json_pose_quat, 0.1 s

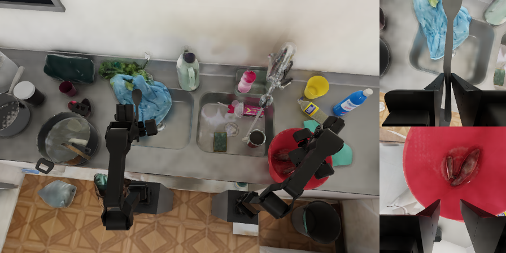R 204 -443 346, -5 -29 -96, 92 35 -16, 31. L 260 260 345, 42 7 -91, 27 -96 5, 10. Camera -17 5 1240, 33 4 -94, 9 -100 -1
{"right": {"position": [0.204, -0.443, 0.346], "rotation": [0.061, 0.552, 0.821, -0.137], "gripper": 0.031}, "left": {"position": [0.260, 0.260, 0.345], "rotation": [0.007, -0.967, -0.136, -0.216], "gripper": 0.010}}

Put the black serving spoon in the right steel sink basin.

{"left": {"position": [0.275, 0.202, 0.333], "rotation": [-0.005, -0.976, 0.033, -0.215], "gripper": 0.000}}
